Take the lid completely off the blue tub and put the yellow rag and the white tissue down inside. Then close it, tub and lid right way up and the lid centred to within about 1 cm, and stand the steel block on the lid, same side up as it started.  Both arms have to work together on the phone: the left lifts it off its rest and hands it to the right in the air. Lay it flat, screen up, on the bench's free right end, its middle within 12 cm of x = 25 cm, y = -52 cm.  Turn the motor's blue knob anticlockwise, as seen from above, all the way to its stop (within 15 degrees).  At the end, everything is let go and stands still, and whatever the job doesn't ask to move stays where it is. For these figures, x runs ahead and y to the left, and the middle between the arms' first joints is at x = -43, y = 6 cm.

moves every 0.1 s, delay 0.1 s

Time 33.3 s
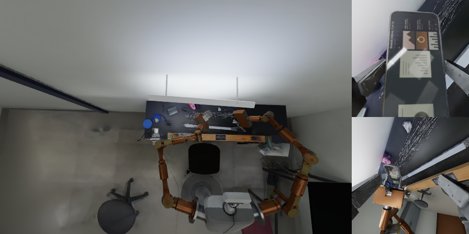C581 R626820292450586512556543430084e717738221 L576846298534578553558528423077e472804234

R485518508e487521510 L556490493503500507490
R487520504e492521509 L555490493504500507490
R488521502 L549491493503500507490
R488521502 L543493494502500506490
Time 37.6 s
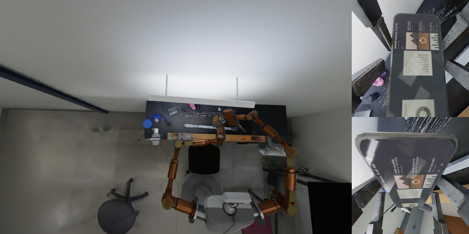C581 R612843297450586511554541427077e702756229 L607841293522578559554541426085e508794236

L496484488
L494480486
R509501505 L495481490
R518501510 L495485495
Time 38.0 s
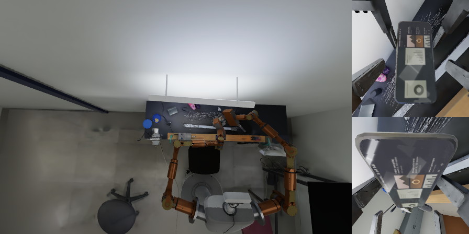C581 R612843297450586511555541427077e703756229 L605834288522578559553541426085e506792236

R530502513499501500490 L495491502
R542504516498502500490 L495496508
R550506511497504499490 L497502512499500499500
R554507505496505498490 L498506515499500498500
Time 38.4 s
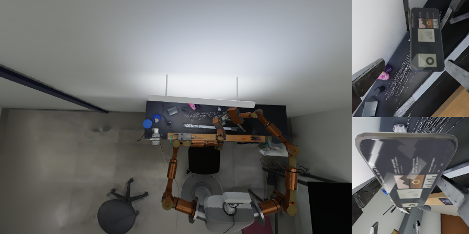C581 R626845302451586510554539425077e710758229 L603831290522578559554541426085e504790237

R559507500495506497490 L501511517500499496500
R562508495494507497490 L504515518499499494500
R564508494493508497490 L507520520499499492500
R564508494493508497490 L509524521499498490500
